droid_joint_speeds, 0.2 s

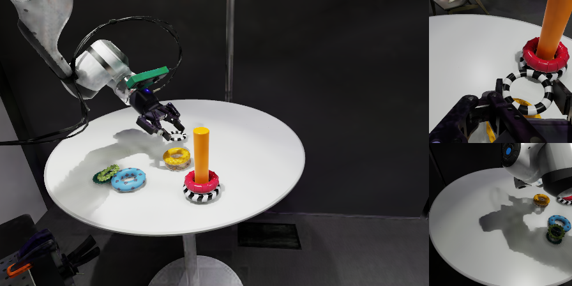R joints 23 34 8 -103 -59 101 -40, 593 113 122, 20 -82 -55, -97 -23 -1, 59. Camera 186 -479 482, 61 63 -49, 72 -70 -1

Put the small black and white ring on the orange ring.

[0.01, 0.27, 0.00, 0.09, -0.07, 0.10, 0.16, 0.48]
